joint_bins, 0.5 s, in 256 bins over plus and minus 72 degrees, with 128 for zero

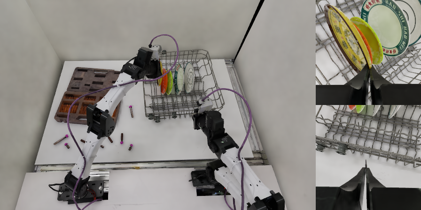R joints 14 38 23 -9 1 0, 267 -244 157, 89 21 -41, 23 -97 0, 2. L joints -36 146 152 -42 10 -18, 506 -105 198, 55 -60 -58, -50 -80 35, 3. Camera -166 -9 984, 52 -7 -85, -10 -99 2

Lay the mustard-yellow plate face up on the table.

128 128 128 128 128 128 0 128 129 140 122 127 128 0
